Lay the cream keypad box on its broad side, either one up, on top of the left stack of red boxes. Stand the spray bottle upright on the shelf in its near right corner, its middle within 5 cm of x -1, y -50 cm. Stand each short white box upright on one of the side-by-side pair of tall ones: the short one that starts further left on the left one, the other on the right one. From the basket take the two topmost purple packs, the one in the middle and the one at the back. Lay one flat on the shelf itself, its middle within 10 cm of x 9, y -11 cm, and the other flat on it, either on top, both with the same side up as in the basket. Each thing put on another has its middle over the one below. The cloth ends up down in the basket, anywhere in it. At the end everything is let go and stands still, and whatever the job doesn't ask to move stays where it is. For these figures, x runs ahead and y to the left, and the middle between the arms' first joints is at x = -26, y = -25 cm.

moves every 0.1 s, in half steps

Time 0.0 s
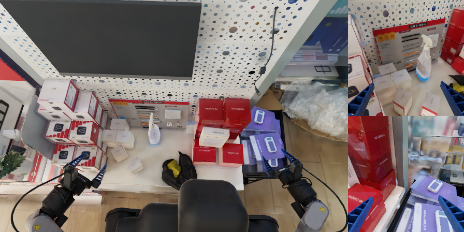C566 R621750312467528590594499534101e599733199 L418720300546526585588499452101e425730200

R473506511498490499477
R445512520498482499477
R432514527498478499460
R432516527498476499462
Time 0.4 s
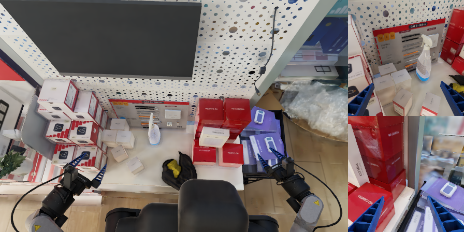C566 R610753316457530585589499545058e600733202 L418720300546526585588499452101e425730200

R432516527498476499475
R458510517498486499492
R457508519498486499467
R443514523498480499468
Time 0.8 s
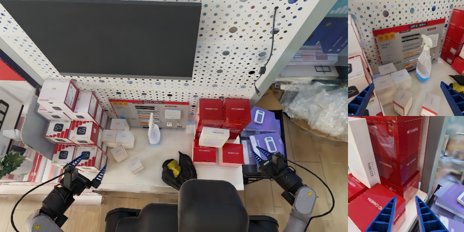C566 R599755320447531579583499556021e602734207 L418720300546526585588499452101e425730200

R432516527498476499481
R459510519498486499500
R461514517498486499489
R454522519498484499489
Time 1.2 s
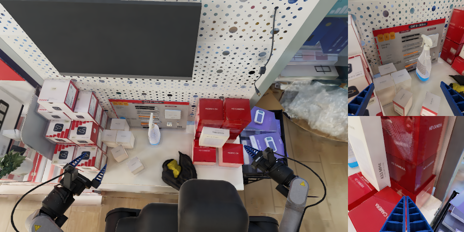C566 R589759324438533571575499566001e603735213 L418720300546526585588499452101e425730200

R451520522498484499500
R462516518498488499500
R474508513500492500500
R480508509500492500500
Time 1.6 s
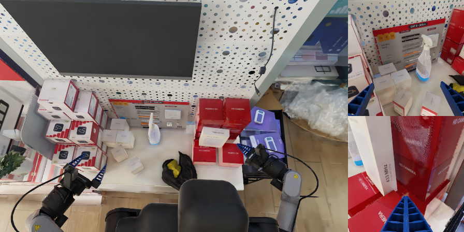C566 R582762327433534566570500572000e603736219 L418720300546526585588499452101e425730200

R481510508500494500500
R482508509500494500500
R487508507
R488506506501496498500
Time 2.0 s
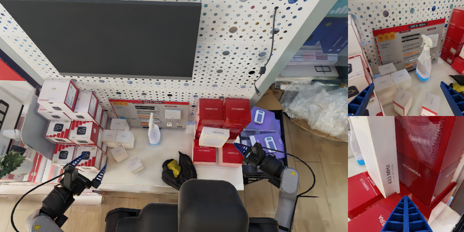C566 R579763329430534563567500574000e603737222 L418720300546526585588499452101e425730200

R489506504e509494505
R491504505498496499500e511494506
R492508504
R491504505
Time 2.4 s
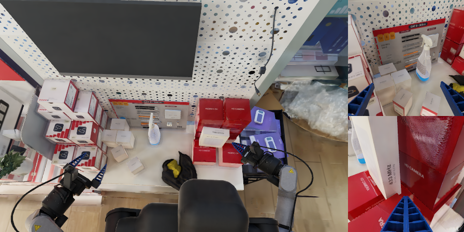C566 R577764330429535562566499575000e604736223 L418720300546526585588499452101e425730200

R493502502
hold
hold
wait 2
R481506511
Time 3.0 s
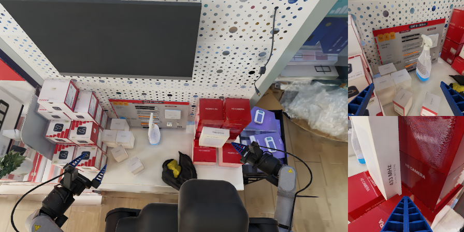C566 R576765330430535562566499575000e604737223 L418720300546526585588499452101e425730200

R465512518
R454512519
R454510519
R457506515
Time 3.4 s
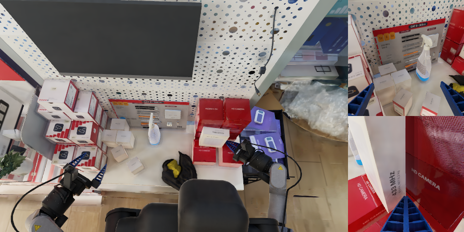C566 R568768334430535562566500575000e600739225 L418720300546526585588499452101e425730200

R462500508
R463498504
R462498503
R462500503
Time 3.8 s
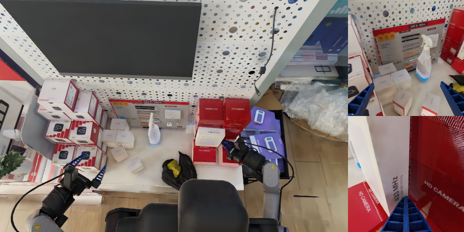C566 R561768335430535562566499575000e598740225 L418720300546526585588499452101e425730200

R463502501
R462500500
R463500501
R463500501
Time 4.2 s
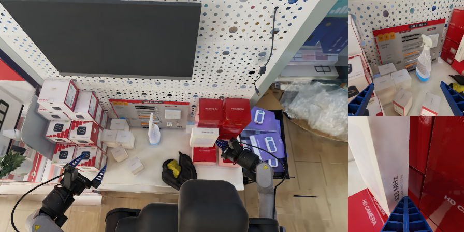C566 R553768336430535562566499575000e595741225 L418720300546526585588499452101e425730200

R462500503
R494494488500498500514
R530488473500496500505
R546490452498496496515
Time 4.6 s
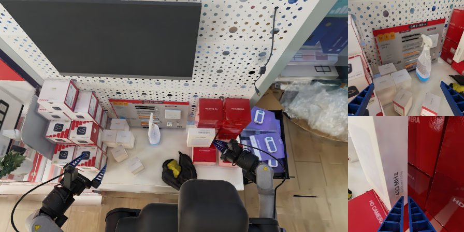C566 R554766332428535561564499576007e596741223 L418720300546526585588499452101e425730200

R540490440493496492513
R532490441493496492509
R525490438493494489525
R516492429490492490524
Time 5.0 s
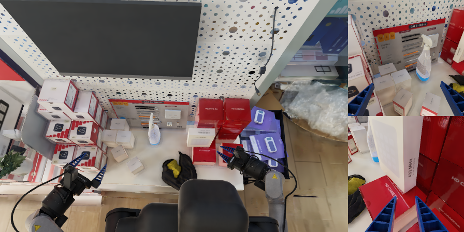C566 R559764320428542556561499579034e601737214 L418720300546526585588499452101e425730200

R514492429492492488514
R500496430490492487527
R489500437490492487525
R486502447492494488513
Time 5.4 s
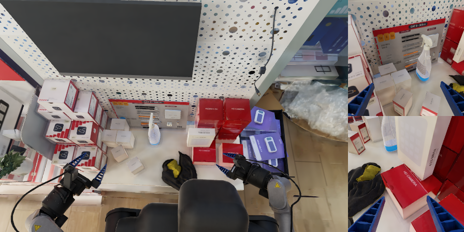C566 R558763307430551549557500582065e605732206 L418720300546526585588499452101e425730200

R488502457493494489500
R491502470495496493500
R493502477497496495515
R493502477497496495515
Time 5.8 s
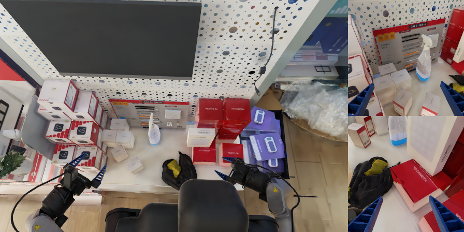C566 R556763301431556546555499584076e605730203 L418720300546526585588499452101e425730200

R492502478497496495508
R494504482
R496504486
R496502486497498497500
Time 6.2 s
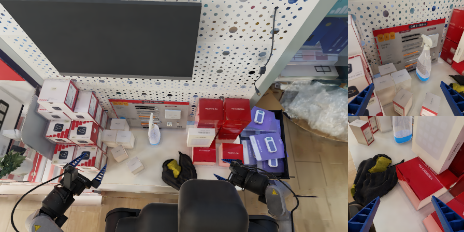C566 R555763298431558544554500584080e606729201 L418720300546526585588499452101e425730200

R494502488e511488496
R494502488498498496500
R497502487
R498500493
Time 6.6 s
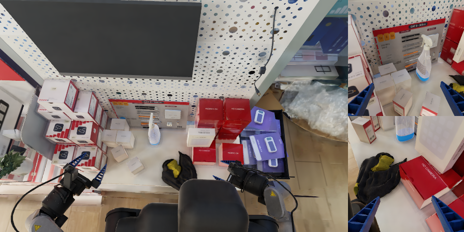C566 R554763297432560543553499585080e607728200 L418720300546526585588499452101e425730200

R500502497
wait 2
L505500504e499502504
L516504515501506496500e496506515
L533506532502512491500e491514531
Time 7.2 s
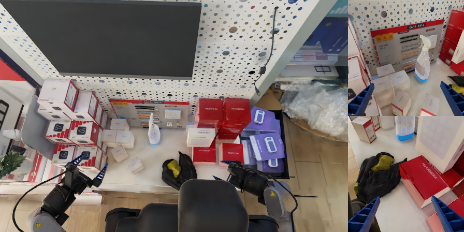C566 R554763296432560543553499585080e607728200 L420721302549525584587498450101e424731203

L552506550502518488500e487518548
L571506562503526487500e484522564
L590506570501530486500e486522578
L608504574500534487500e487522590
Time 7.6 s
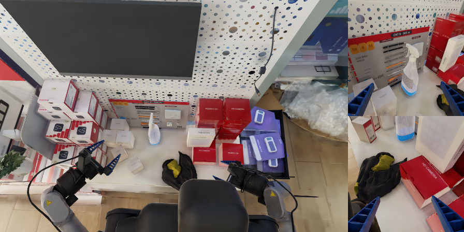C566 R554763296432560542553500585080e607728200 L435722315565519573576490435101e421735216

L624498572502540488500e488516601
L638494568499544492500e491510611
L650494559497546497500e494502616
L656494549499546504500e497492618
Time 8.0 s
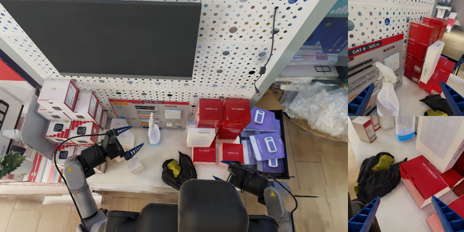C566 R554763296432560542553500585080e607728200 L464722328585516550552487416101e420737238

L659496535498546512500e503482621
L652500522496546517500e507472619
L641506510498544522500e511462614
L626514503499538527500e513456605
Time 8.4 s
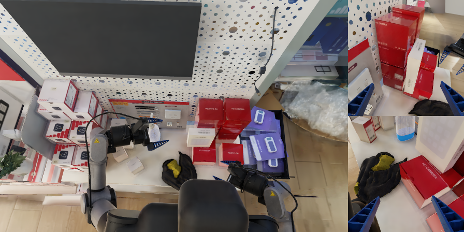C566 R554763296432560542553500585080e607728200 L494723332593529521525489404101e421731261

L609520498501534531500e515450597
L591524496504530534500e517444588
L571528498505524535500e517444575
L553528501505520535500e517444565
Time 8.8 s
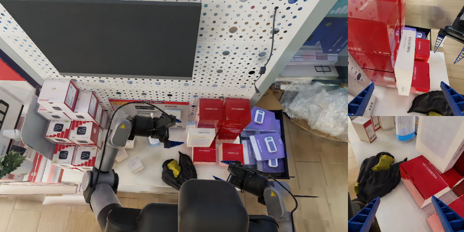C566 R554763296432560542553500585080e607728200 L512729332586551504507495400101e425721278

L535528505506516531500e516448554
L521526506506510528500e513454541
L512522507506506525500e511462532
L507514508505506517500e508470522
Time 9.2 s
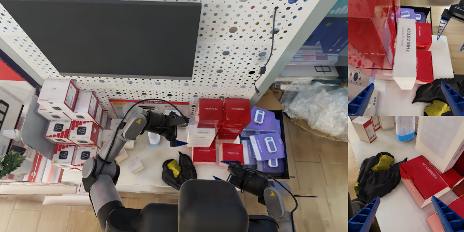C566 R554763296432560542553500585080e607728200 L516734333575566500501499400101e427712286

L502508504502504510500e504482514
L500504503e501492506
hold
hold
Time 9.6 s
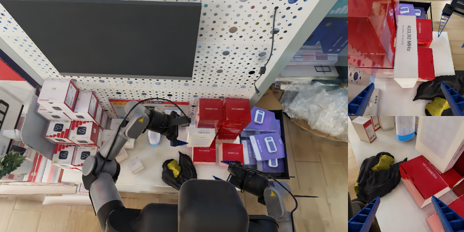C566 R554763296432560542553500585080e607728200 L516734333573568500500500400101e428710288

hold
hold
L507508501500498500463
L517516501500498500463
L522522498500500500477
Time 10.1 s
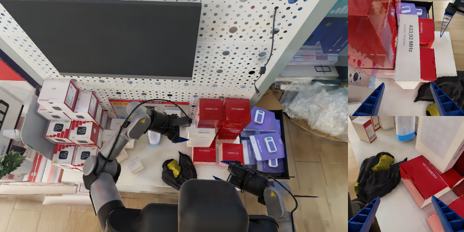C566 R554763296432560542553500585080e607728200 L518736334573568501501500400067e428710288

L517516498e488478506
L517516498e485472506
L514520501
L520520498
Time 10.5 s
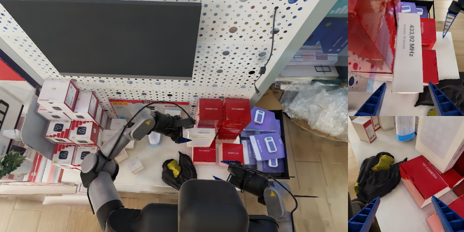C566 R554763296432560542553500585080e607728200 L522740334573568501501500400065e428708289

L521516499
L520516498e503492505
L520514498e501490506
L513514500
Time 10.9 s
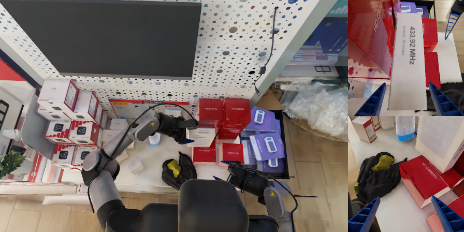C566 R554763296432560542553500585080e607728200 L525743334573568501501500400065e429708290

L513512500
L514510498
L508506499500500500460
L504502498500500500460
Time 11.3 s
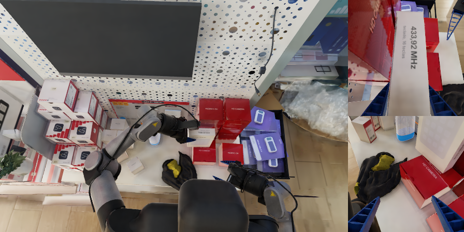C566 R554763296432560542553500585080e607728200 L527745334573568501501500400043e430708290

L503500500500500500460
L503500500500500500465
L503500500500500500467
L501500498500500500468
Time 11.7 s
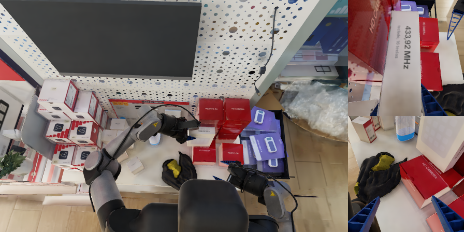C566 R554763296432560542553500585080e607728200 L527745334573568501501500400032e430708290

L501500498500500500468
L501488493
L499478489
L496476492
L495474493
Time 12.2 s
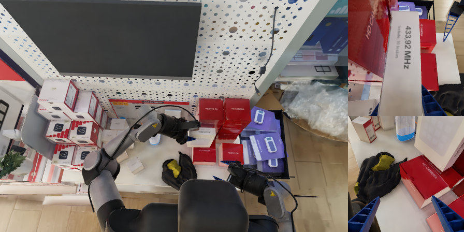C566 R554763296432560542553500585080e607728200 L527742332573569501501500400032e429707290

L496470489
L498476493e486478502
L498486499e489484501
L497496500
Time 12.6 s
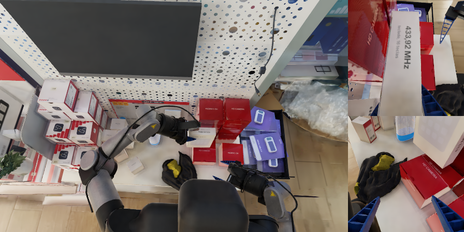C566 R554763296432560542553500585080e607728200 L526739331573569501501500400032e427704290

hold
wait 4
L497488495501500498490
L494478488503502497490
L493476487505502497490
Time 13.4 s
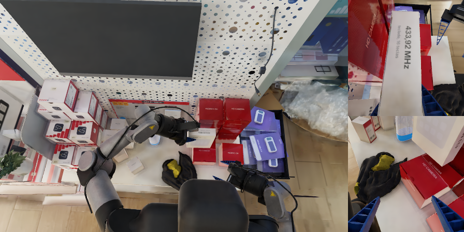C566 R554763296432560542553500585080e607728200 L525736329574568501500501400032e425704290

L493478487505502497490
L493478487505502497490
L493476489507502498490
L492474491507502498490
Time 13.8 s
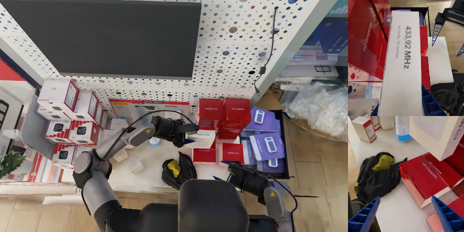C566 R554763296432560542553500585080e607728200 L524731326575567502498506400032e422702288

L492472491508502496490
L493474489508502496490
L493474489508502496490
L493474489508504496490
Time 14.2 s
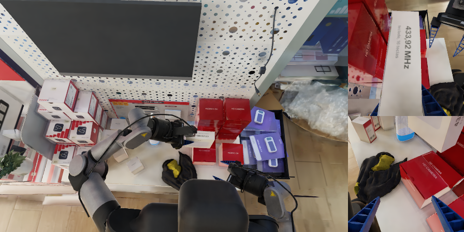C566 R554763296432560542553500585080e607728200 L522726323576565505496511401032e419701287

L492474491508504493490
L493478492507502495490
L493478492508502496490e483488492
L493474492511502496490
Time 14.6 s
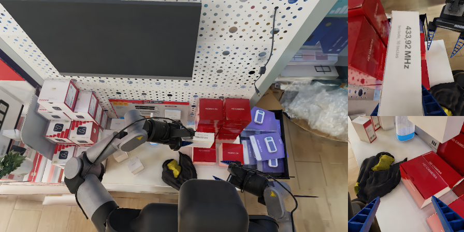C566 R554763296432560542553500585080e607728200 L521721321578562506494517402032e416699285

L492472494511502496490
L493472492509504495490
L493472492509504495490
L493474492511502496490
